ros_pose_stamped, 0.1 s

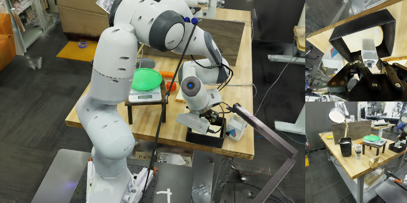R 386 -318 109, 46 -23 -86, 42 91 -2, 38. Camera -565 -254 1017, 74 14 -66, 19 -98 0
pose: {position: {x: 0.3865, y: -0.3177, z: 0.1087}, orientation: {x: 0.206, y: 0.942, z: -0.065, w: 0.256}}
gripper: {position: 0.0376}

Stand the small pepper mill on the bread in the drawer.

pose: {position: {x: 0.3891, y: -0.3165, z: 0.0968}, orientation: {x: 0.209, y: 0.943, z: -0.058, w: 0.251}}
gripper: {position: 0.0191}
